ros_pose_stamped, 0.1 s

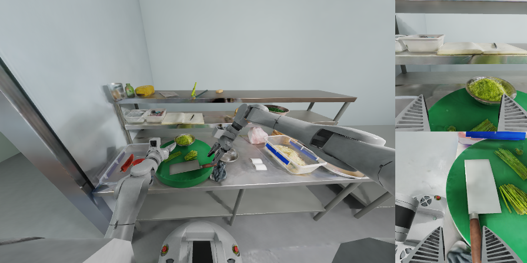R 396 -58 174, -9 49 -86, 99 17 0, 61. L 493 236 215, 96 1 -27, 1 -100 2, 119. Base. Camera -116 28 664, 87 -1 -50, 0 -100 1
right_pose: {position: {x: 0.3963, y: -0.0583, z: 0.1742}, orientation: {x: -0.622, y: -0.739, z: -0.167, w: 0.199}}
right_gripper: {position: 0.0613}
left_pose: {position: {x: 0.4927, y: 0.2360, z: 0.2149}, orientation: {x: 0.796, y: 0.010, z: 0.605, w: 0.003}}
left_gripper: {position: 0.1190}
base: {forward: 0.0000, left: 0.0000, turn_left: 0.000}

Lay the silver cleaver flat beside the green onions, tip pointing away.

right_pose: {position: {x: 0.3963, y: -0.0584, z: 0.1741}, orientation: {x: -0.622, y: -0.739, z: -0.167, w: 0.199}}
right_gripper: {position: 0.0620}
left_pose: {position: {x: 0.4927, y: 0.2362, z: 0.2148}, orientation: {x: 0.796, y: 0.010, z: 0.605, w: 0.003}}
base: {forward: 0.0095, left: 0.0013, turn_left: 0.000}
